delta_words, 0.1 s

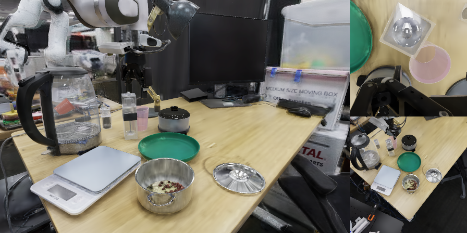R -136 156 677, -2 100 0, -72 -1 69, 89. Camera 290, 1 32 95, 100 -3 0

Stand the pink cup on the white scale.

R right 2 down 7 tipright 1
